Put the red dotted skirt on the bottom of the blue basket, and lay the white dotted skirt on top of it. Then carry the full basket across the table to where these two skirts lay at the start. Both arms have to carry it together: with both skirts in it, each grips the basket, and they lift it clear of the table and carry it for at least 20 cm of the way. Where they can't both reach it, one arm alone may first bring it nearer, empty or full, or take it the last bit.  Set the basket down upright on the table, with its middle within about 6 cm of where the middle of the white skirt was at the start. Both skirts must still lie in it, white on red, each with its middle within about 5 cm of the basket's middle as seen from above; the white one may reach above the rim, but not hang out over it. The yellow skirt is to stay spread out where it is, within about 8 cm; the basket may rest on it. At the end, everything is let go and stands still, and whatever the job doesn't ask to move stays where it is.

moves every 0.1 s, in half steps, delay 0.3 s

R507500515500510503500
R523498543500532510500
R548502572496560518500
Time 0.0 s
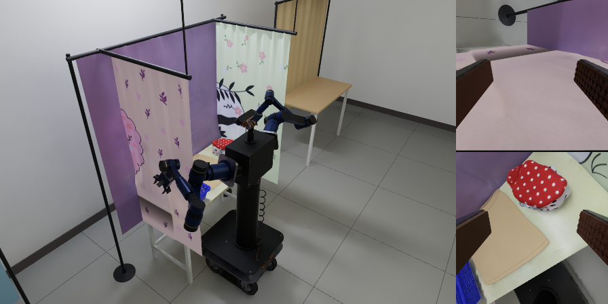C533 R534823836452581533587539530076 L390843670455582536434443549075

R567510577490578526500
R576520562486582528500
R565524535486570524500
R538518513489544516500
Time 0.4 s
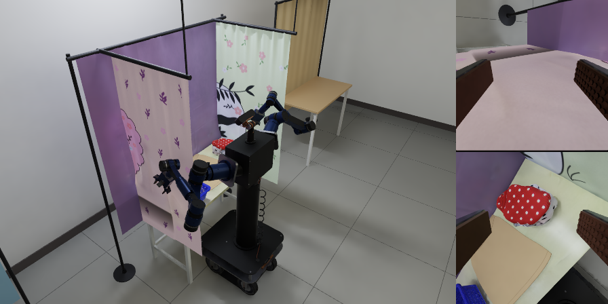C533 R543824848459579546588547497076 L390843670455582536434443549075

R511506504496514508500
hold
R493496498
R496496498
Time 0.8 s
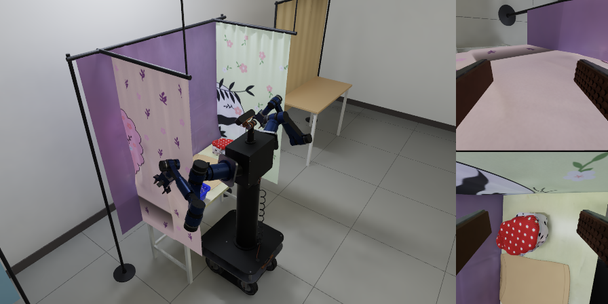C533 R556828855471578555571556457076 L390843670455582536434443549075

R496496498
R494498499
hold
hold
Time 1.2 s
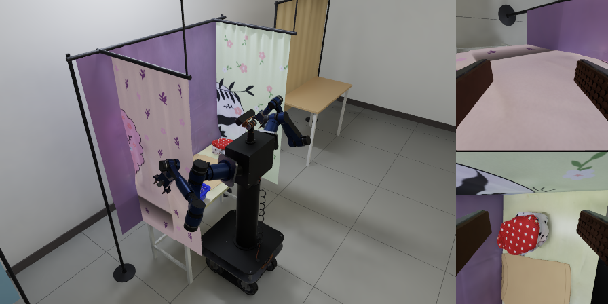C533 R556828855470578554570557457076 L390843670455582536434443549075

hold
hold
hold
R512510499496504498500
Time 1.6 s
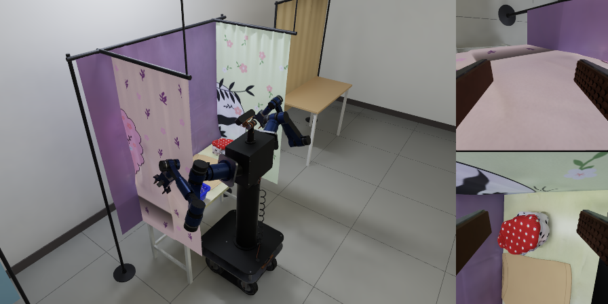C533 R555828855470578554570557457076 L390843670455582536434443549075

R543538490485516491500
R585572472471530485500
R624596447458542479500
R649602415450554475500
R665596380444562470500
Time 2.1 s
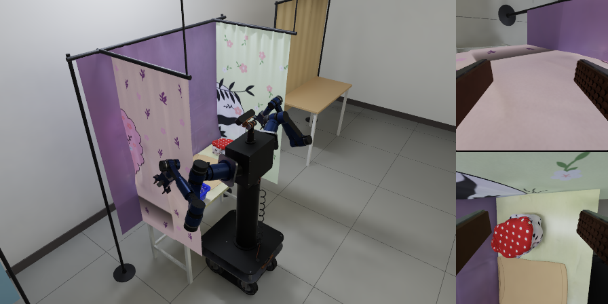C533 R561833853477583551568551448076 L390843670455582536434443549075

R666576349443568469500
R656546326443572466500
R632518314445570469500
R597494321454564473500
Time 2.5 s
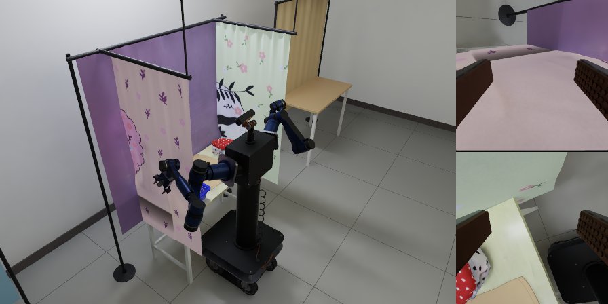C533 R593853833510598518545512412076 L390843670455582536434443549075

R567478342460558475500
R541474380471544479500
R517484434484526489500
R506494472495510496500
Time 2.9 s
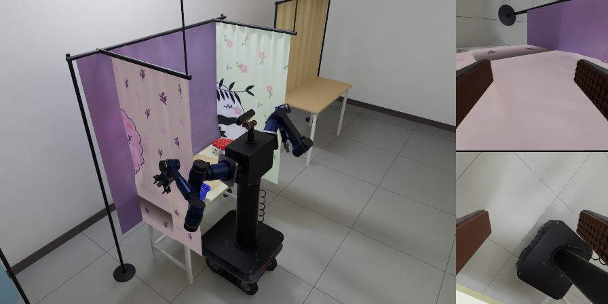C533 R619856795530591472497472404076 L390843670455582536434443549075

R502500496
hold
hold
hold
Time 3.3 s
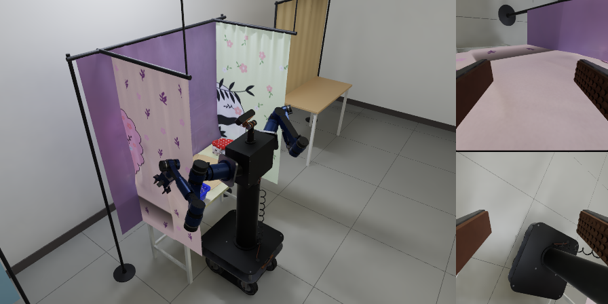C533 R622853783530586458479463410076 L390843670455582536434443549075

R502502506500498503500
R507512522501494512500
R512522549504488525500
R516526569509482534500
R516526589513478540500
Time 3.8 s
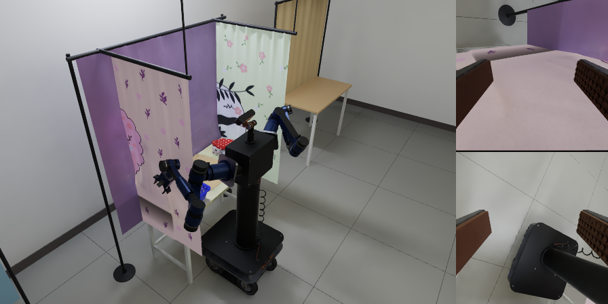C533 R623854784529586458481463409076 L390843670455582536434443549075

R513520601516480543500
R509510617520482545500
R506496625526482546500
R502482627527486542500
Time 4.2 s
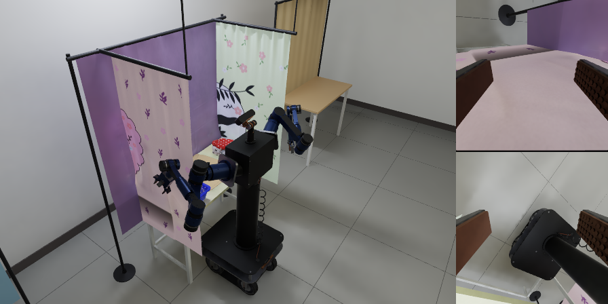C533 R625859800509594468503468405076 L390843670455582536434443549075

R502472620527490538500
R501468606525492532500
R503470582520496522500
R502480549513498513500
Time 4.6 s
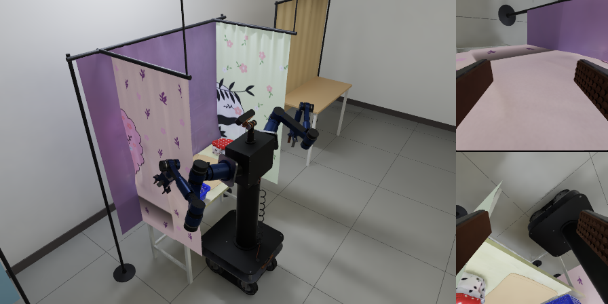C533 R626858826480597486522491403076 L390843670455582536434443549075

R502492519
R501498504
hold
hold
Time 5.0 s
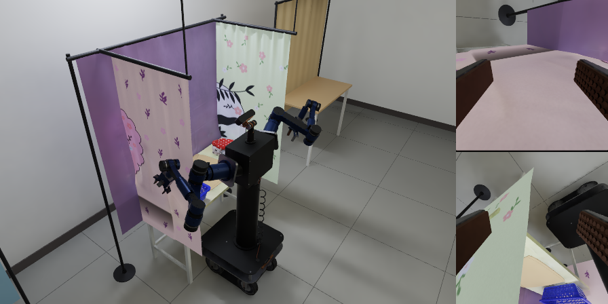C533 R626853840466594497525506403076 L390843670455582536434443549075

hold
R495498506501500502500
R481492525506496511500
R461482551510492523500
R440468577513490533500
R425450599519486544500
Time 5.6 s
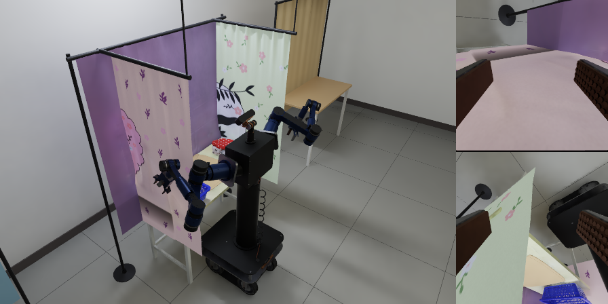C533 R625852842465593498526508404076 L390843670455582536434443549075

R411426614525484552500
R403400623528484559500
R401372627530482565500
R405342629531482570500
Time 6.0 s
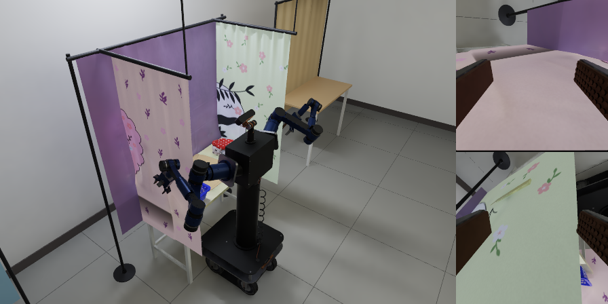C533 R612844859440580505529527408076 L390843670455582536434443549075

R416312623532482574500
R433286610534484577500
R455270596534486577500
R483262579533486575500
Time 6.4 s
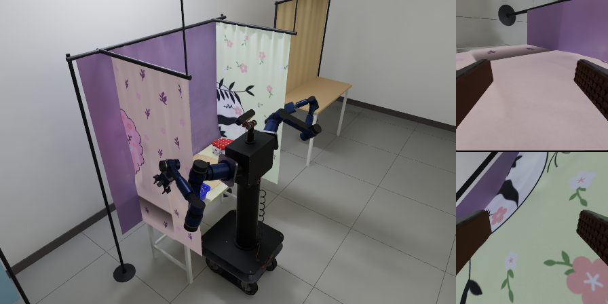C533 R592815886409540509518559421076 L390843670455582536434443549075

R511262563532486577500
R534270544529488574500
R555286528527490570500
R571312516525490564500
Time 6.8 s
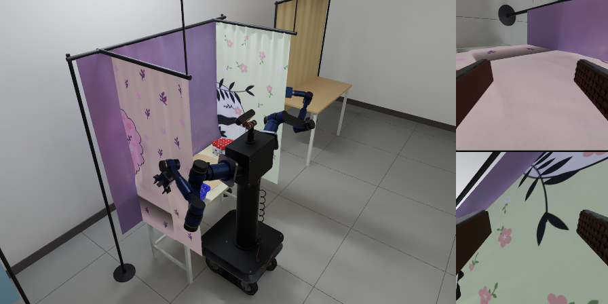C533 R586767906402482502484577438076 L390843670455582536434443549075

R579340507521492557500
R578368500515492549500
R570400496513494540500
R555430496510496530500
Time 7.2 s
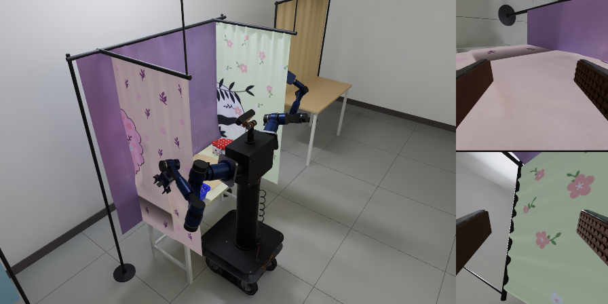C533 R598724912423438488450571451076 L390843670455582536434443549075

R532460495505498516500
R512484499502498506500
hold
hold
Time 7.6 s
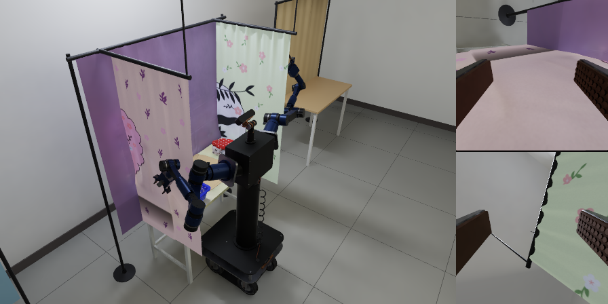C533 R610706912441422480435560454076 L390843670455582536434443549075

hold
hold
R497490490503500500500
R491462459514496502500
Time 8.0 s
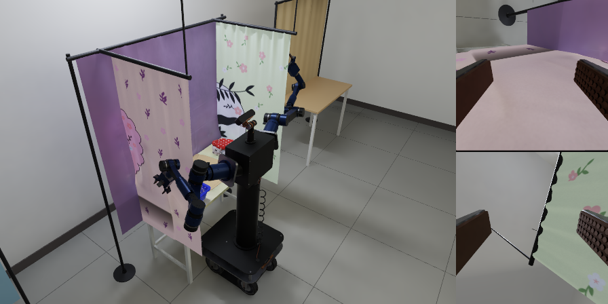C533 R612704912444420479433559454076 L390843670455582536434443549075

R488428416528492504500
R494396371543488507500
R503382328556488510500
R523382285565488513500
R546404249574492514500
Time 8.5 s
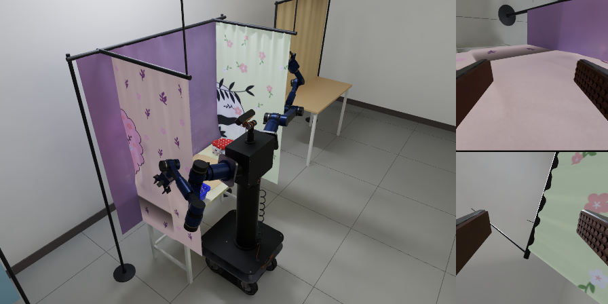C533 R611696904445422470434562458076 L390843670455582536434443549075

R571434222581498516500
R591476209584504521500
R599522210584510523500
R600566225580516524500
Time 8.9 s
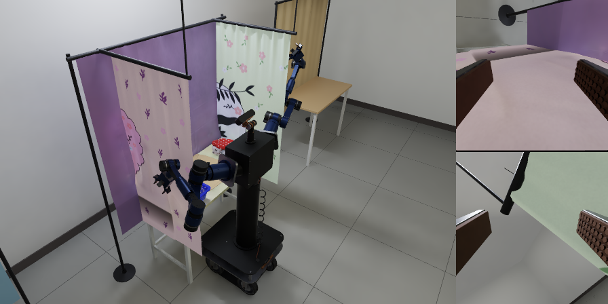C533 R617672853456445429430570489076 L390843670455582536434443549075

R594602250575522525500
R579628282569524527500
R562638318559526527500
R544634357550526525500
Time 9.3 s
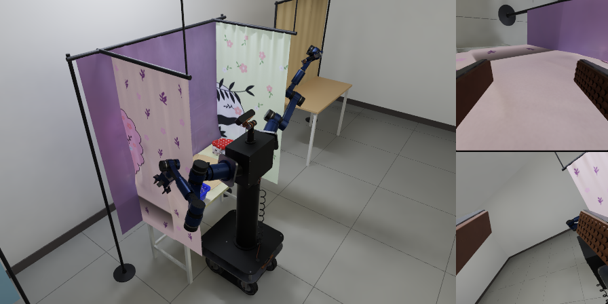C533 R636678795454487412421551534076 L390843670455582536434443549075

R529616394540522522500
R516588427528518516500
R509554460516510511500
R503522485506504505500
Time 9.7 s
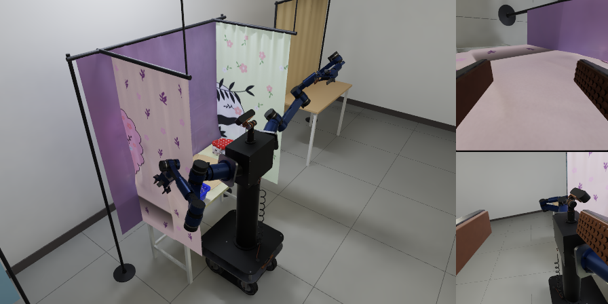C533 R648705759439513422424517563076 L390843670455582536434443549075

R500504497
hold
hold
hold
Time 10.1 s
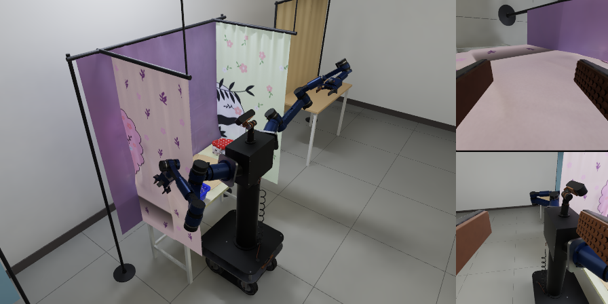C533 R650715752433516428427505569076 L390843670455582536434443549075

R482500493500506497500
R439500477505520494500
R380502459509538488500
R326510455514554482500
R289528466521566478500
R271548488527572476500
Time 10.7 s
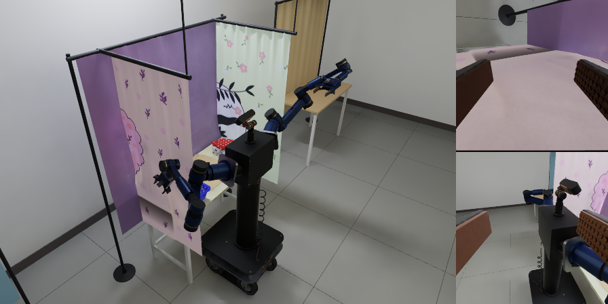C533 R641715748426520435435506576076 L390843670455582536434443549075

R270568516532574475500
R286584544537570476500
R318592565540564477500
R355590577538556478500
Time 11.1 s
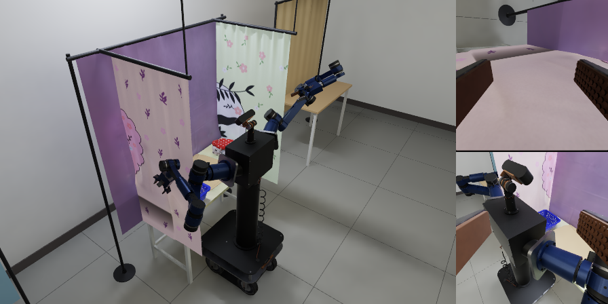C533 R603720743411537474472500596076 L390843670455582536434443549075

R391580575537544482500
R427560562529530485500
R462536539518518491500
R487514515508506497500
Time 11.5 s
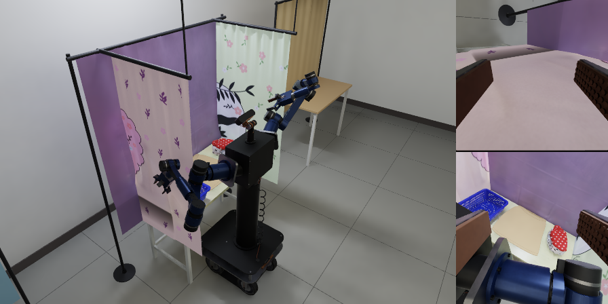C533 R561740757421551533520470593076 L390843670455582536434443549075

R497502502
hold
hold
hold
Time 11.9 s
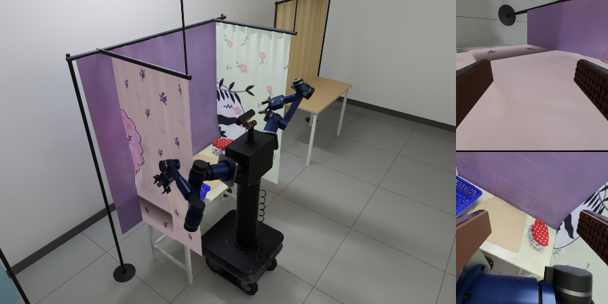C533 R553747764428551548528459587076 L390843670455582536434443549075

R492502499499500498500
R468506497495500496500
R437516493492502493500
R411528493489502489500
R389544495486500485500
R377562494484500482500
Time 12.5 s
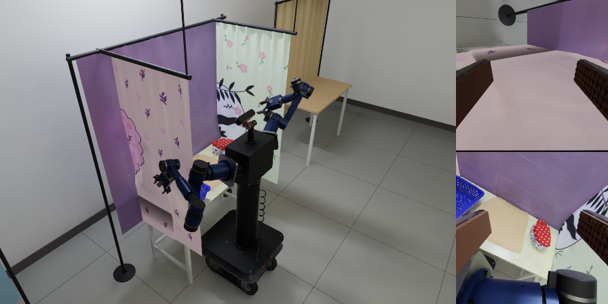C533 R548748763429553546527460588076 L390843670455582536434443549075

R372582495482500481500
R374600494481500479500
R385618493480500478500
R401630490479498476500
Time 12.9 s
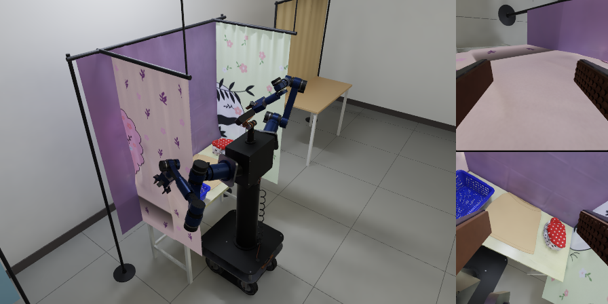C533 R524758761435565539524468592076 L390843670455582536434443549075

R420634488478498479500
R441630485480498480500
R461618482481496479500
R475600481484498482500
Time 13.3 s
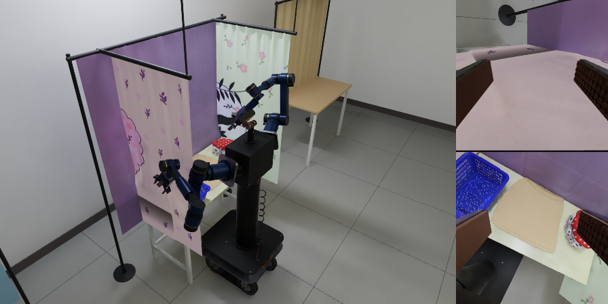C533 R500782758445579527518480596076 L390843670455582536434443549075

R486576485487498487500
R495546491492498493500
R500518497
hold
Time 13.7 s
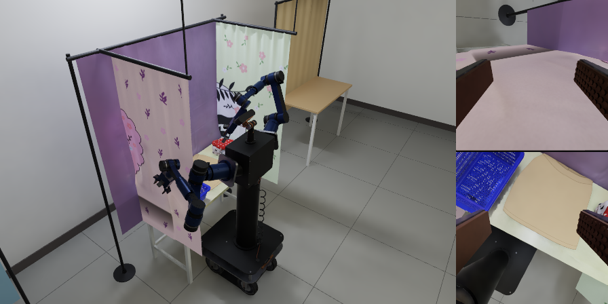C533 R492805755455588515515490598076 L390843670455582536434443549075

hold
hold
hold
R493502498
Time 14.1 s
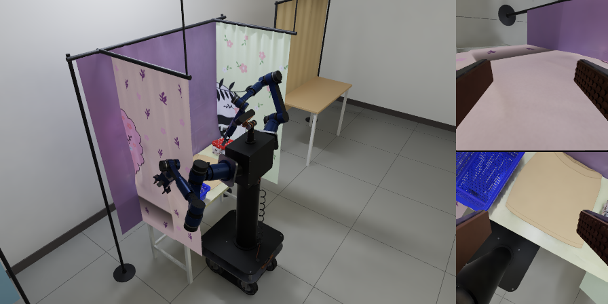C533 R491809754457589513514492599076 L390843670455582536434443549075

R480510490492502499500
R462524484483504498500
R446536479476506498500
R432546474470508498500
R422558477466510496500
R416570479464512495500
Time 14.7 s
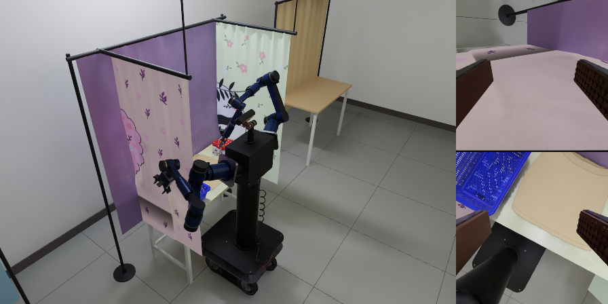C533 R486813751457590506515500599076 L390843670455582536434443549075

R414580483462516497500
R416588489462518497500
R421596496462520497500
R430604504464520495500
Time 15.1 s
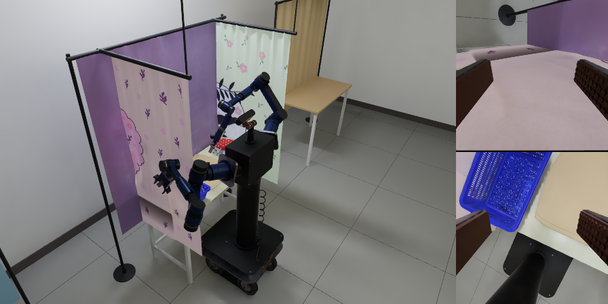C533 R468825746458590486523525594076 L390843670455582536434443549075

R442608510466520496500
R453608514469520496500
R467602516474518495500
R479594516479516496500
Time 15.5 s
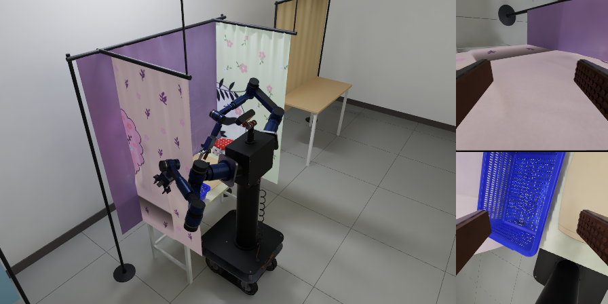C533 R451845745455584468536549579076 L390843670455582536434443549075

R488578514483514498500
R495558509488510497500
R499536506493506498500
R500516503
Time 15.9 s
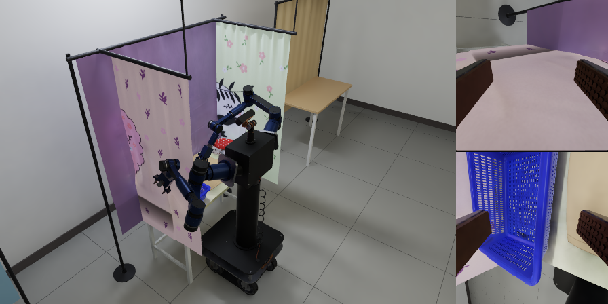C533 R444865748452578459546562564076 L390843670455582536434443549075

hold
hold
hold
hold
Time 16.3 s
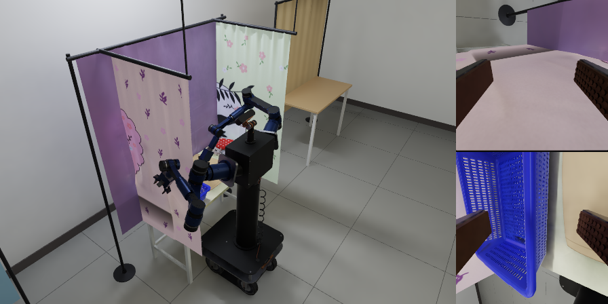C533 R444871749451576458549564559076 L390843670455582536434443549075

R489518489
R463558463
R451588437499496498500
R468576439
R491536466
R500508490
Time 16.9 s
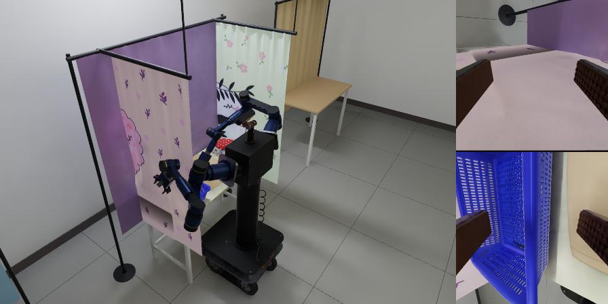C533 R438879745451576458549564560076 L390843670455582536434443549075

hold
hold
hold
R500500500500500500460
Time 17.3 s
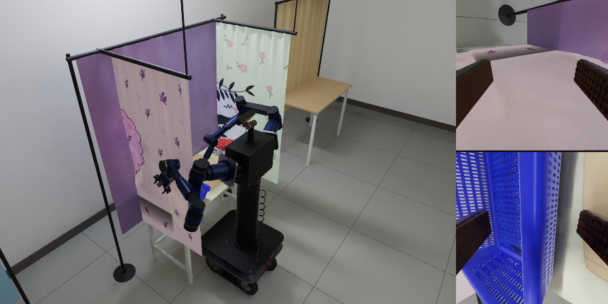C533 R436886739453577456548564560076 L390843670455582536434443549075

R500500500500500500460
R500500500500500500460
R500500500500500500460
R500500500500500500470
R501502502500500500482
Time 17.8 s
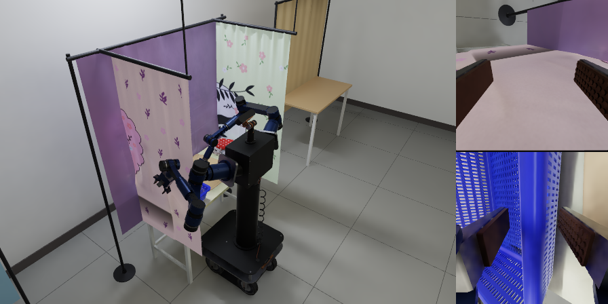C533 R436886739453577456548564560039 L390843670455582536434443549075

R500500500500500500483
R500500500500500500483
hold
hold
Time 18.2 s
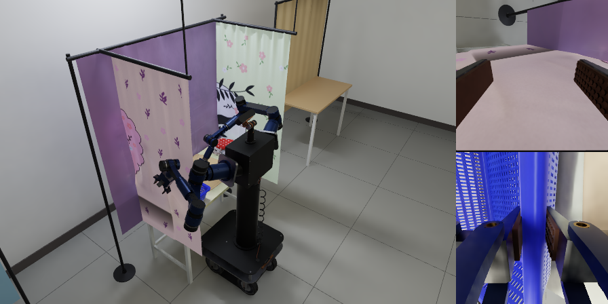C533 R436886739453577457548564560017 L390843670455582536434443549075

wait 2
R502496506501502502490
R509488518500506503490
R519476531499508506490
R527466542498512507490
R532456544497512510490
R535452541496512511490
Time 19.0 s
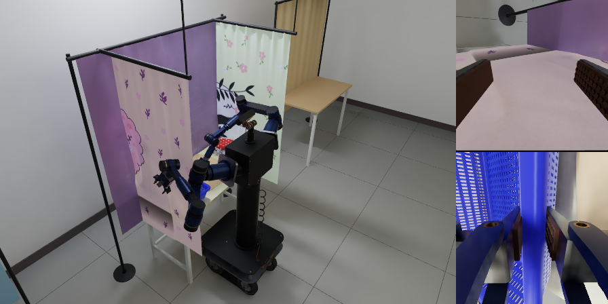C533 R437885742450576458550565558017 L390843670455582536434443549075

R533454533495510509490
R527462525496506508490
R518474514496504505490
R508490507
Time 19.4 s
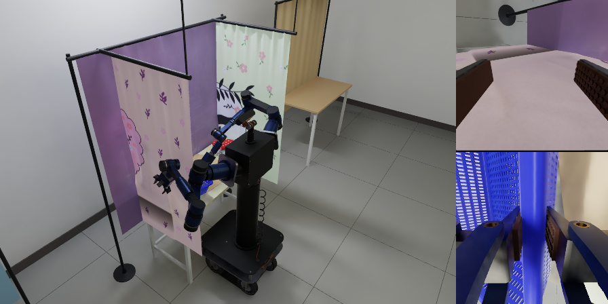C533 R443877749442572461551569552017 L390843670455582536434443549075

hold
hold
hold
hold
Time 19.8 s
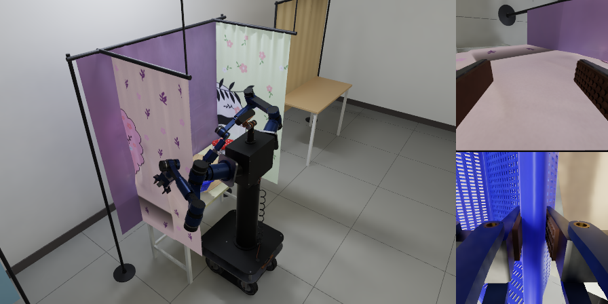C533 R447871752438568461550572548017 L390843670455582536434443549075

R521522504502504496490
R563566517506512485490
R590588524508518481490
R572564518506516488490
R532526505504506495490
R507504499
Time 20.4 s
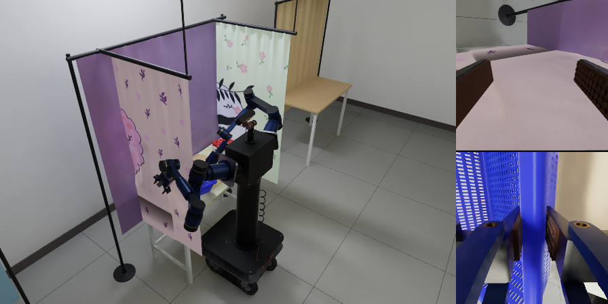C533 R455880755440573467557567547017 L390843670455582536434443549075

hold
hold
hold
R500502500500500500540
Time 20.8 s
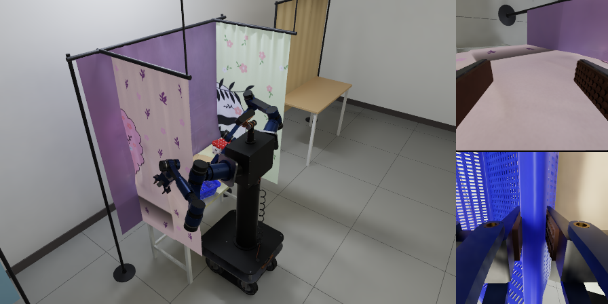C533 R461885757442576472562564545017 L390843670455582536434443549075

R500500500500500500540
R500500500500500500540
R500500500500500500534
R500500500500500500519
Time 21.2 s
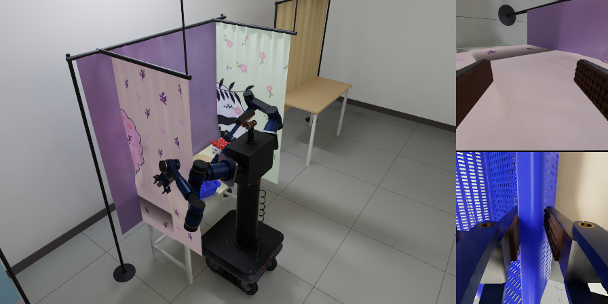C533 R461885757442576472562564545031 L390843670455582536434443549075

R500500500500500500510
hold
hold
hold
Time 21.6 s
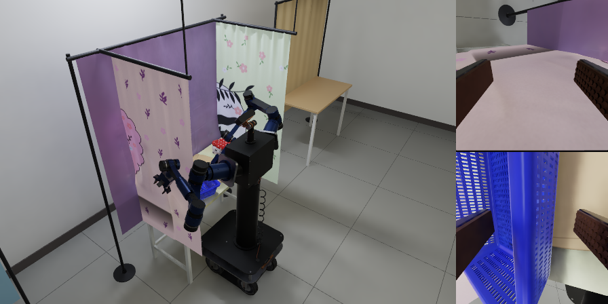C533 R461886757442576472562564545073 L390843670455582536434443549075

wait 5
R495490514503502500500
R490466543514506499500
R488436575529508498500
R492416585533508497500
R500418576529508498500
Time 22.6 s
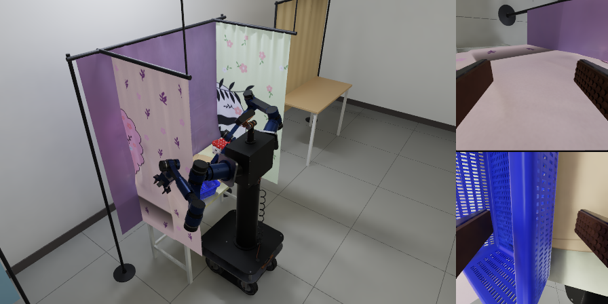C533 R461884759442577475563562546074 L390843670455582536434443549075

R505442549520506500500
R502474519508502501500
R498494501
hold
